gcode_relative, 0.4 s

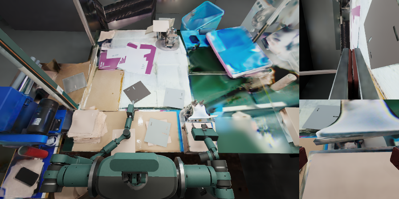R 322 -420 203, 79 0 -61, -1 -100 -2, 86. L 557 86 93, 99 -12 -11, -11 1 -99, 0. Camera 18 -36 1186, 46 -2 -89, 1 -100 2

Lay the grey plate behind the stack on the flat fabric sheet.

T2 G91 G1 X11.6 Y-3.8 Z-2.0 A-0.1 B2.1 C-1.6 S41.1
